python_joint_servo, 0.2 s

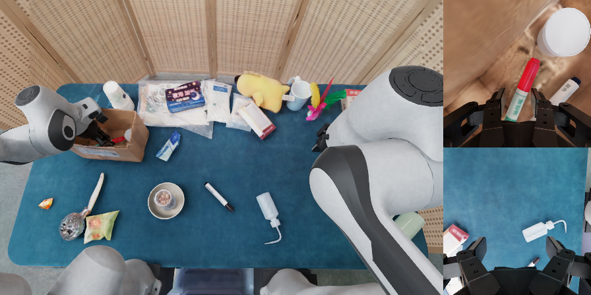R joints 23 -44 -20 -153 -15 110 59, 328 -254 300, 0 -1 -100, -100 1 0, 76. L joints 64 27 -38 -135 15 154 15, 474 422 30, 5 -17 -98, -70 -71 8, 34. Camera 148 -27 861, 36 2 -93, 5 -100 0
right.servo_j([0.394, -0.766, -0.350, -2.675, -0.270, 1.925, 1.031])
right.gripper.move(0.076)
left.servo_j([1.119, 0.473, -0.667, -2.352, 0.258, 2.680, 0.258])
left.gripper.move(0.034)

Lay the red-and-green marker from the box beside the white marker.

left.servo_j([1.116, 0.481, -0.646, -2.408, 0.323, 2.845, 0.294])
left.gripper.move(0.027)
